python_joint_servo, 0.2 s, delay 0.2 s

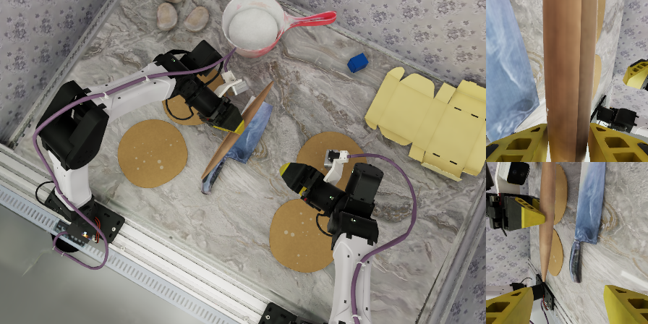R joints 11 87 51 -19 -54 31, 304 -104 140, 17 85 -49, 7 -51 -86, 53. L joints -18 115 78 -39 56 -16, 350 61 94, -10 -83 -55, -6 -54 84, 28. Camera 104 -94 1062, 18 10 -98, 48 -88 0
right.servo_j([0.197, 1.517, 0.889, -0.338, -0.939, 0.547])
right.gripper.move(0.053)
left.servo_j([-0.306, 2.001, 1.364, -0.688, 0.981, -0.288])
left.gripper.move(0.028)

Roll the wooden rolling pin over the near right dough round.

right.servo_j([0.252, 1.619, 0.896, -0.174, -1.118, 0.681])
right.gripper.move(0.052)
left.servo_j([-0.378, 1.880, 1.128, -0.088, 1.093, -0.763])
left.gripper.move(0.020)
